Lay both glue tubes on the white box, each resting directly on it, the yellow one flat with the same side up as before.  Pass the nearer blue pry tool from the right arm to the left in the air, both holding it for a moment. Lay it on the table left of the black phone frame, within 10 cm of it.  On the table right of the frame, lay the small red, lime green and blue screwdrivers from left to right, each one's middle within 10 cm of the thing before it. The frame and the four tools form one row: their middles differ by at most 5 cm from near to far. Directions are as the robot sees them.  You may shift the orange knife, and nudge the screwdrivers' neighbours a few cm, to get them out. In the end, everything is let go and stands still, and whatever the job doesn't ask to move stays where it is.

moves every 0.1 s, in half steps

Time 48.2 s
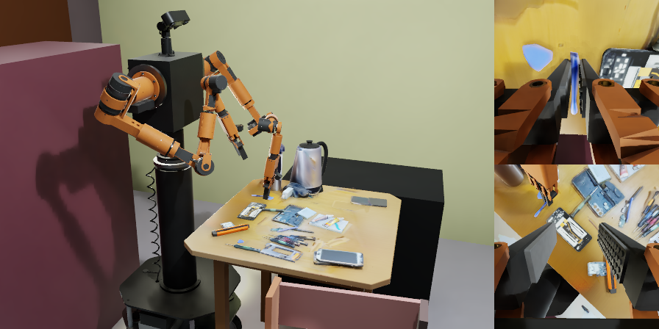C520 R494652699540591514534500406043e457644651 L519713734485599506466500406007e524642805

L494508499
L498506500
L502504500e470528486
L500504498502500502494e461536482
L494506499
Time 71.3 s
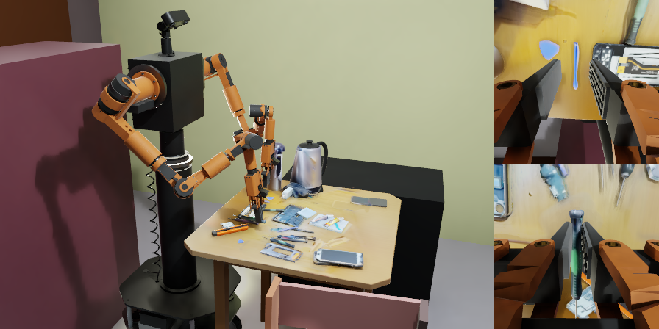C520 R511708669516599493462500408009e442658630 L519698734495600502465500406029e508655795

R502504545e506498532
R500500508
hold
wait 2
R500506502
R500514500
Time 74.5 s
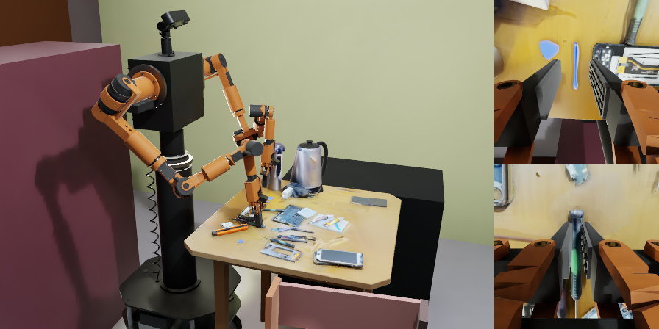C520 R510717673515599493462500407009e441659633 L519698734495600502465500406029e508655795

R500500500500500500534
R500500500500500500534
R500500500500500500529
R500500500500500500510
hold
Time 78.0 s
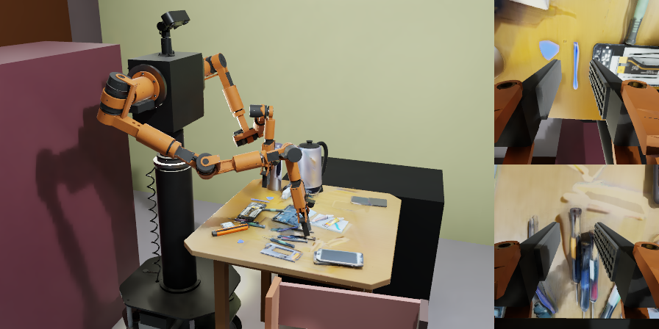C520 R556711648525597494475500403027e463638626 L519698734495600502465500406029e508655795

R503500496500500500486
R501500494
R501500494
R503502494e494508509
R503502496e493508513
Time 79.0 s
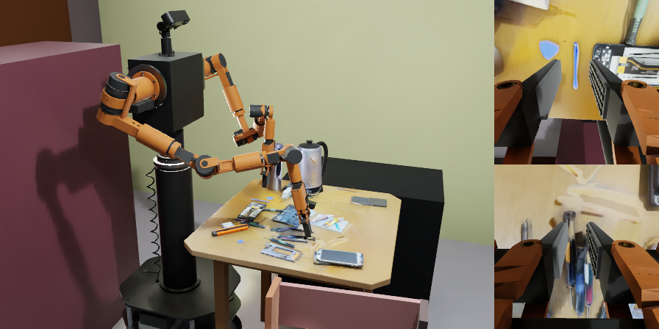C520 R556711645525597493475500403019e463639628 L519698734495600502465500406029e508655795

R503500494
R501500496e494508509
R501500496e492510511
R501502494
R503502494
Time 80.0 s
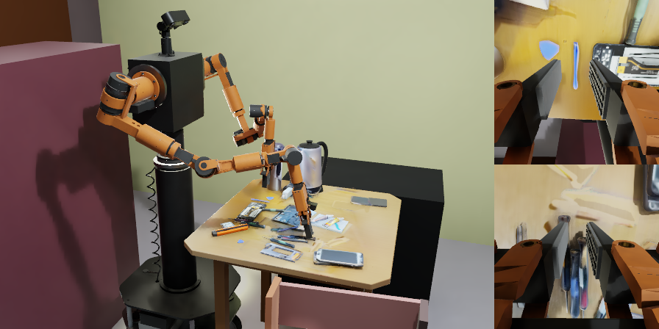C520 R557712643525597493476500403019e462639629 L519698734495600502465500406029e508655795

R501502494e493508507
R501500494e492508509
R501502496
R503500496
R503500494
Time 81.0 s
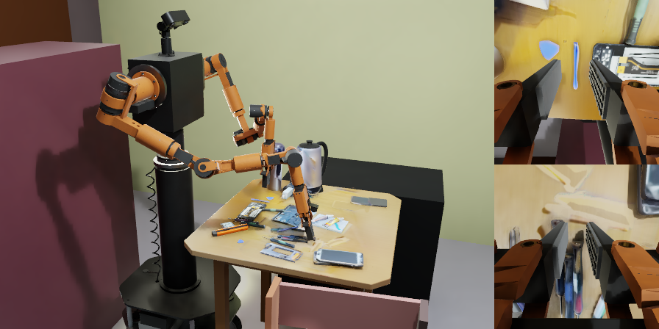C520 R558712641525597493475500403019e462639629 L519698734495600502465500406029e508655795

R500504498e493508507
R502504500e492508509
R500506502
hold
R500504498
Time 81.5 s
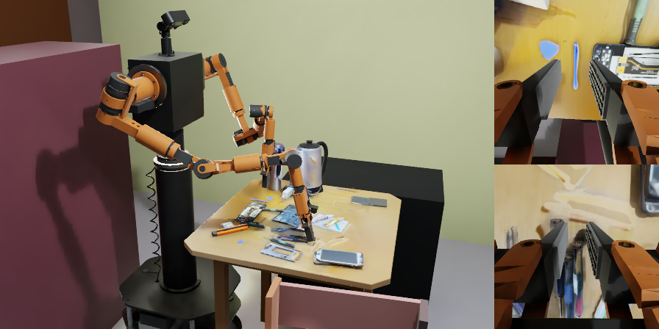C520 R558714641525597494475500403019e462640631 L519698734495600502465500406029e508655795

R502504498
R500504498
R500504498
R500504498
R502504498
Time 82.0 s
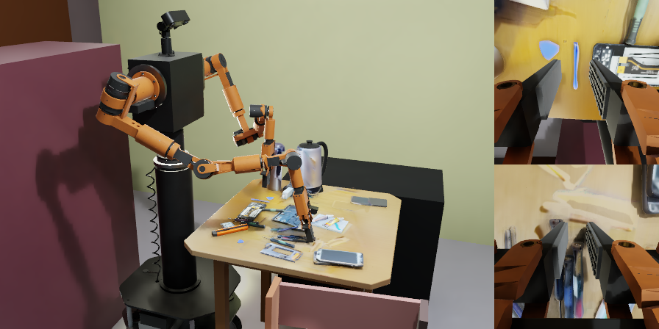C520 R558715641525597494475500403019e462640631 L519698734495600502465500406029e508655795

R500504498
R500504498e493508507
R500504500
R500502502
R498502502
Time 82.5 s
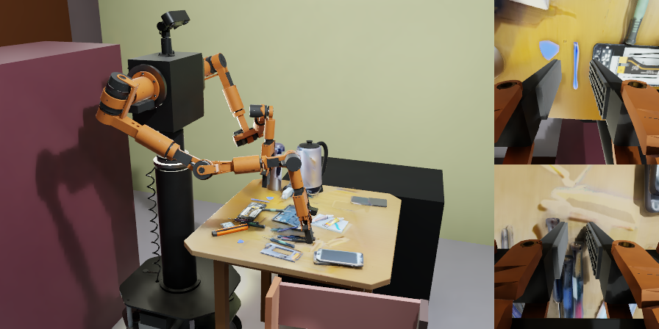C520 R557716641525597493475500403019e461640632 L519698734495600502465500406029e508655795

R498502502
hold
R498502500
R498500500
R496500501
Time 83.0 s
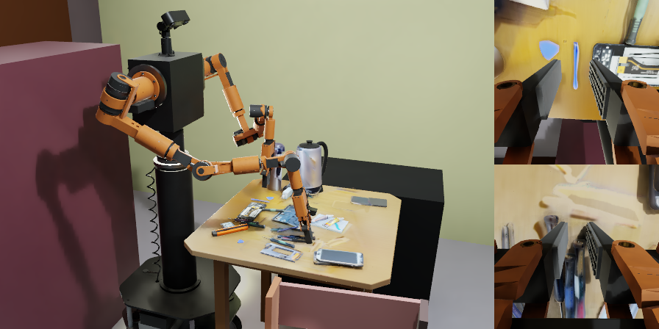C520 R557716642525597494475500403019e461641632 L519698734495600502465500406029e508655795

hold
R496500499
R496500499
R496500499
R496500501
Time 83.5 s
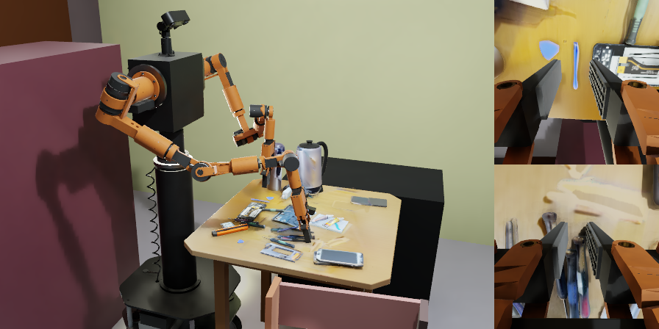C520 R556716643525597494476500403019e460642632 L519698734495600502465500406029e508655795

R496500501
R496500499
R496500499
R496500499
R496500497
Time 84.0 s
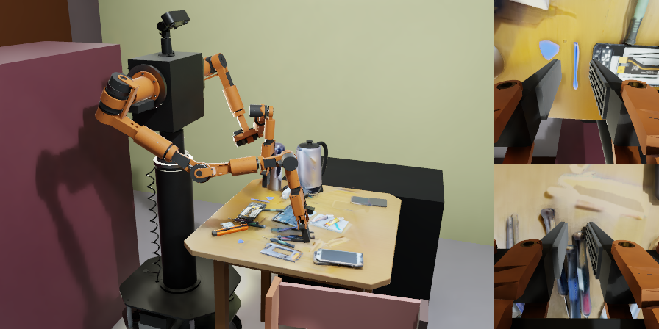C520 R555716644525597494476500403019e459643632 L519698734495600502465500406029e508655795

R497500495
R497500493
R497500493
R499500494
R501498496
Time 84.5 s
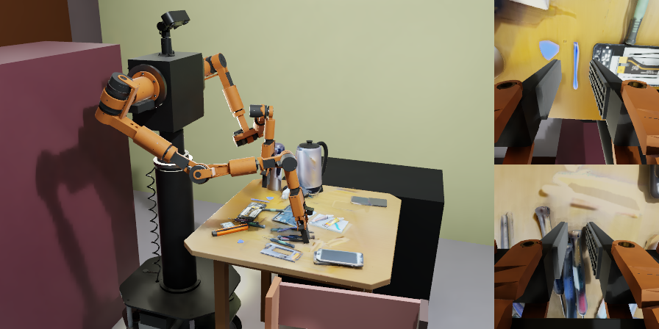C520 R554716643525597494475500403019e458644632 L519698734495600502465500406029e508655795

R499498496
R497500493e491510502
R499500494
R499500496
R499500494
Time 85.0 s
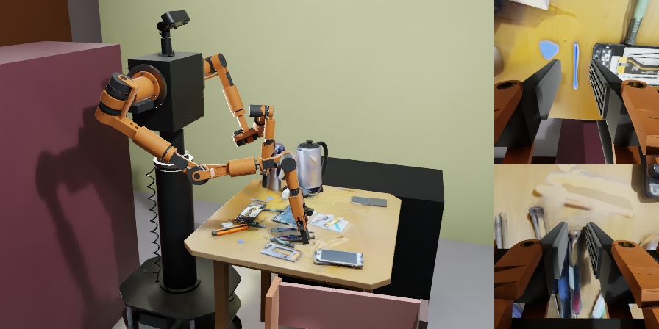C520 R554716641525597493475500403019e458644632 L519698734495600502465500406029e508655795

R499500494
R499500496
R499500496
R499500494
R497500493
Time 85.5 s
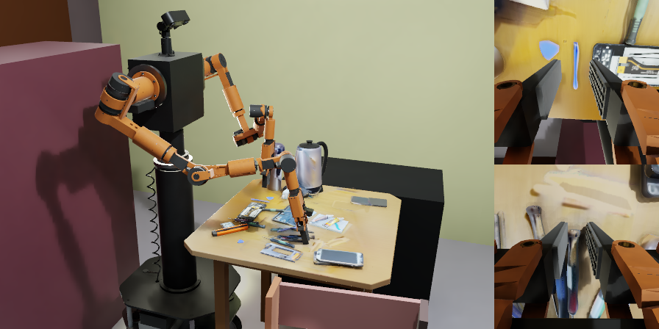C520 R553716640525597493476500403019e457645631 L519698734495600502465500406029e508655795

R499498494
R499500494
R499500494
R499498496
R499500496
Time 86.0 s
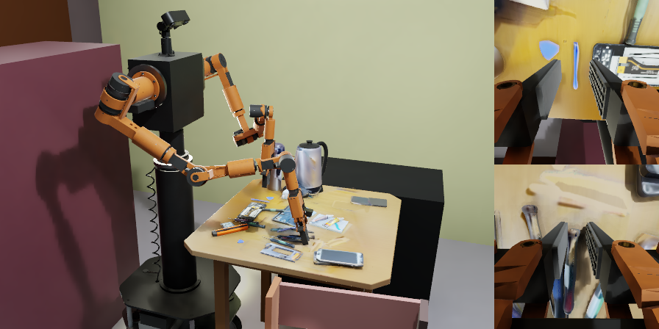C520 R553716639525597493476500403019e457645631 L519698734495600502465500406029e508655795

R499500494
R499500494
R497500493
R497500493
R499500494
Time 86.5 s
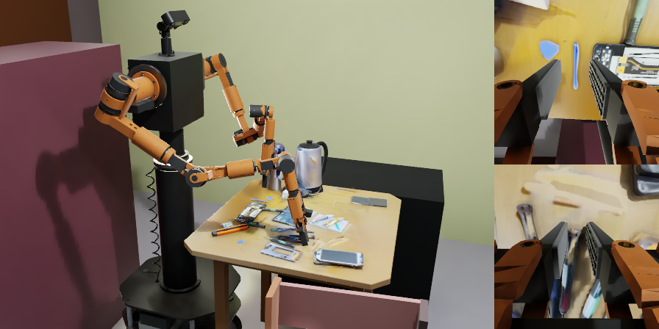C520 R552716638525597493476500403019e456646630 L519698734495600502465500406029e508655795

R499500494
R499500496
R499498494
R499498494
R499500494
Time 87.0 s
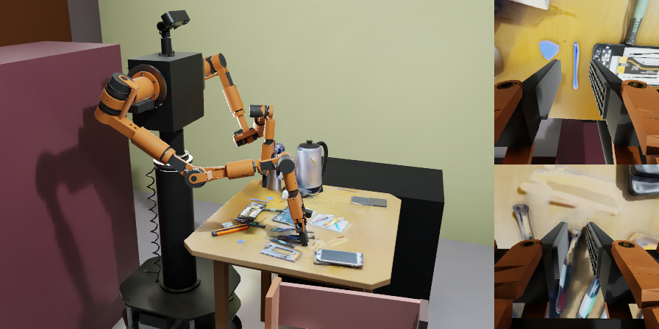C520 R552716637525597493476500403019e456646629 L519698734495600502465500406029e508655795

R499500494
R497500493
R499500496
hold
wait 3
R502492498
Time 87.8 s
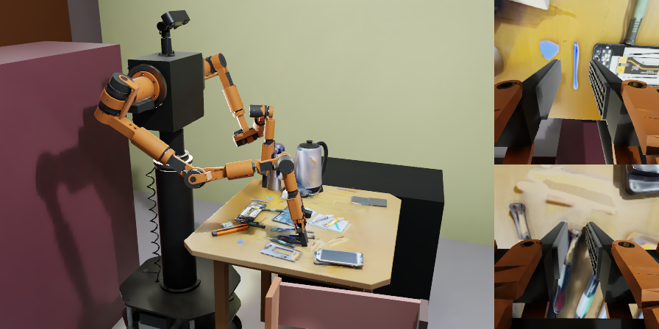C520 R552716636525597493476500403019e456646629 L519698734495600502465500406030e508655795

R504484499
R503482505
R505482507
R504488511
R504492513
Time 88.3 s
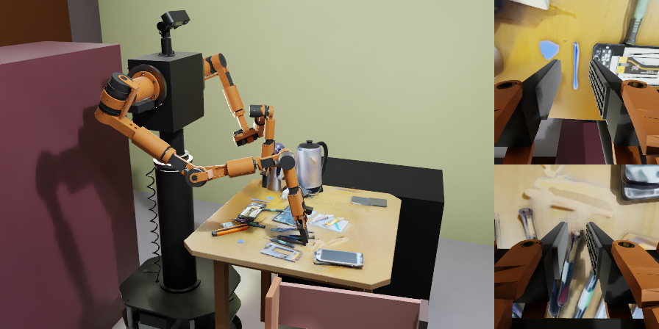C520 R553713637525597493475500403019e457645629 L519698734495600502465500406030e508655795

R504494513
R504496511
R504496511
R504496509
R502498509
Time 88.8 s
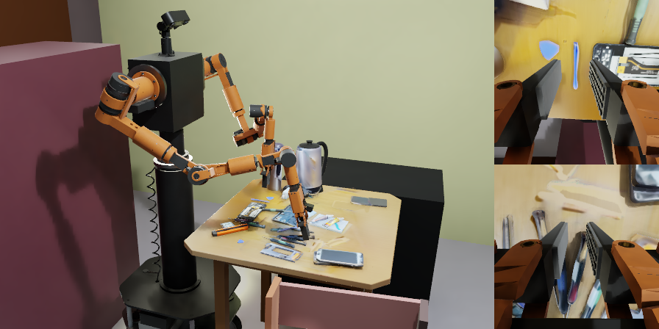C520 R553711640525597493475500403019e458644631 L519698734495600502465500406030e508655795

R500498508
R501498506
R503498507
R503498505
R503496505
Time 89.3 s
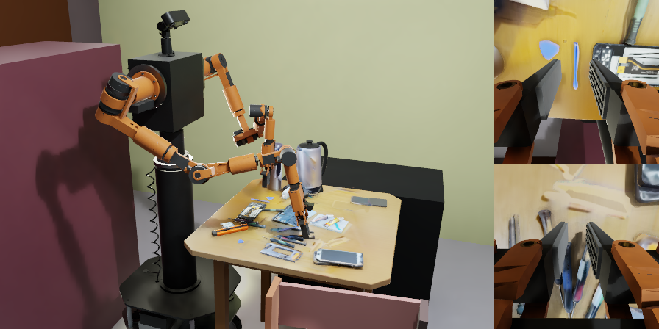C520 R554711642525597493475500403019e458643632 L519698734495600502465500406030e508655795

R501498504
R501498504
R501498504
R501498504
R501498504
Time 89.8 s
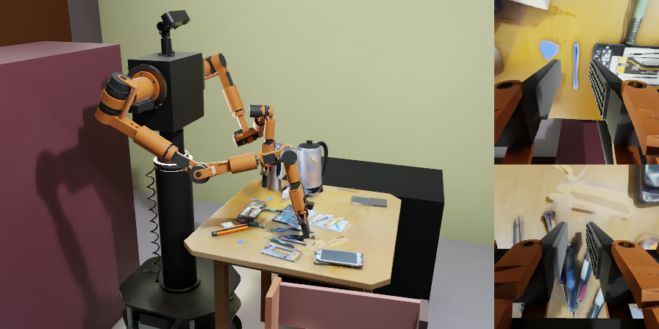C520 R554710643525597493475500403019e459643632 L519698734495600502465500406030e508655795

R501498504
R501500504
R501498504
R501498504
hold
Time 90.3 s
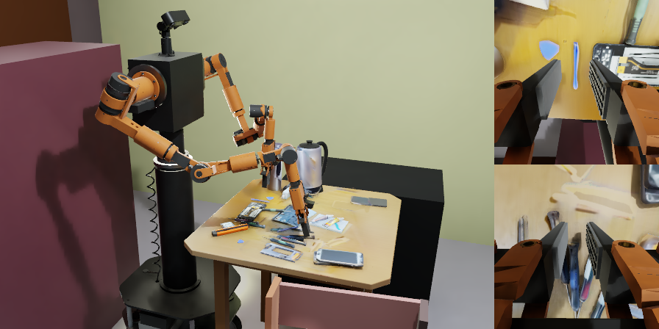C520 R554710644525597493475500403019e459643633 L519698734495600502465500406030e508655795

hold
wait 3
R504504501500496498500
R508506501500494498500
R510508500500494500500
R510508500500494500500
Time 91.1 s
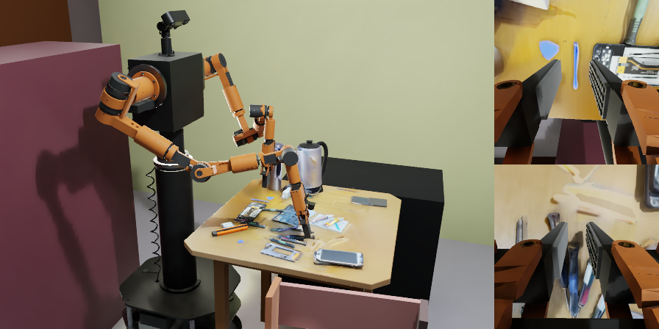C520 R556712644526596494479500402019e459642633 L519698734495600502465500406030e508655795

R506510501
R502516500
R500518502
R500516500
R500510500
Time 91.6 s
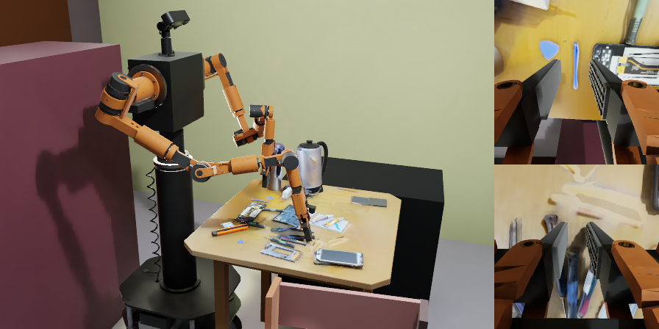C520 R556715644526596494480500402019e459643633 L519698734495600502465500406030e508655795

R495506503
R491504506
R493502505
R493502505
R493502505
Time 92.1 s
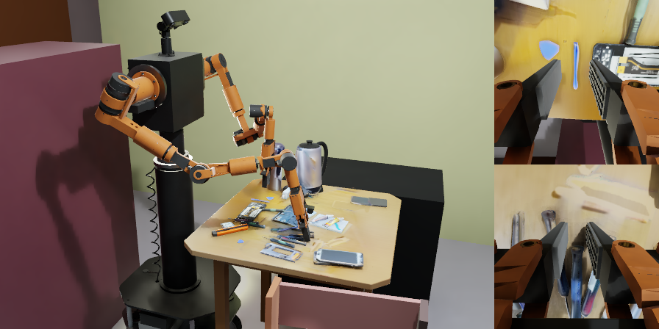C520 R555716646527596495480500402019e458644634 L519698734495600502465500406030e508655795

R491504504
R493502503
R493500503
R491500502
R494500501
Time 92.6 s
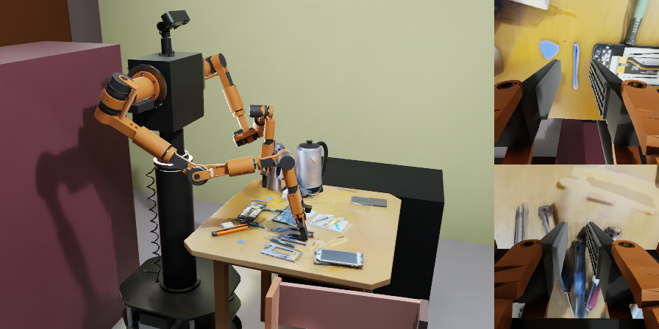C520 R553716647527596495480500402019e456646634 L519698734495600502465500406030e508655795

R494502501
R496500501
R496500501
R496500501
R494502501
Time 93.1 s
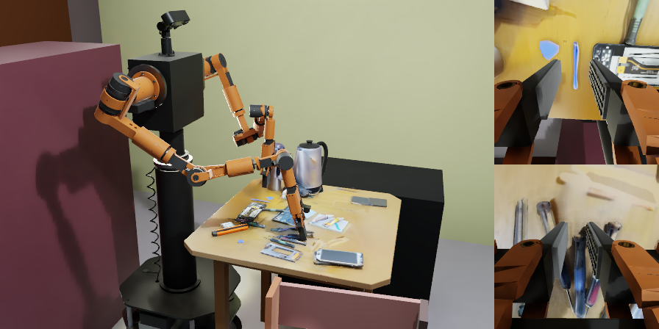C520 R552716647527596495480500402019e456647634 L519698734495600502465500406030e508655795

R496502501
R496500501
R496500501
R496500501
R496500501
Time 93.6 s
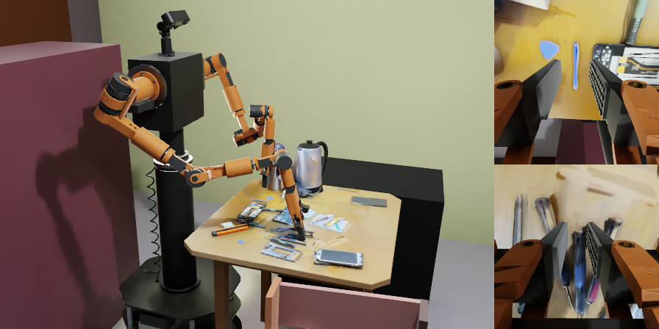C520 R551716648527596495480500402019e455647634 L519698734495600502465500406030e508655795

R494500501
R496502501
R498502500
hold
hold
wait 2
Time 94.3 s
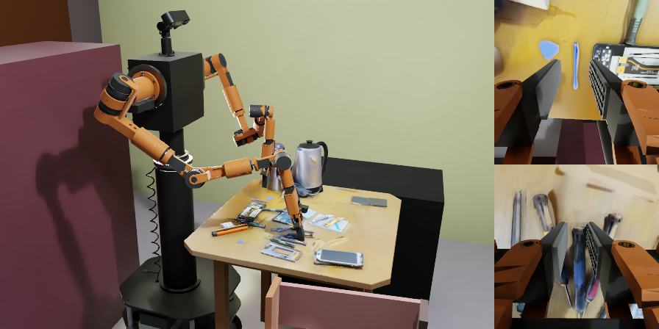C520 R550716648526596495480500402019e454648634 L519698734495600502465500406030e508655795

R500500500500500500481
R500500500500500500481
R500498500500500500489
R500500500500500500490
R500500500500500500490
R500500500500500500490
R500490500
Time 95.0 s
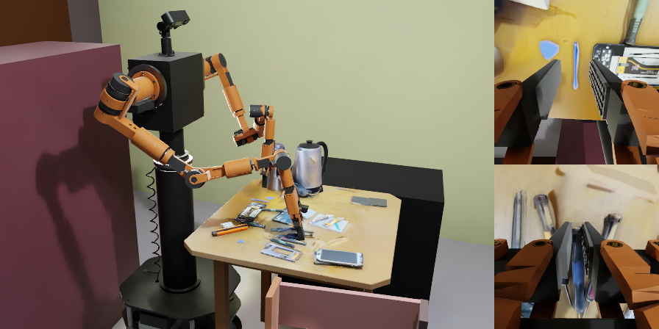C520 R550716648526596495480500402011e454648634 L519698734495600502465500406030e508655795

R500482500
R500462500
R500444500
R484442507500484500490
R467450512500468500490
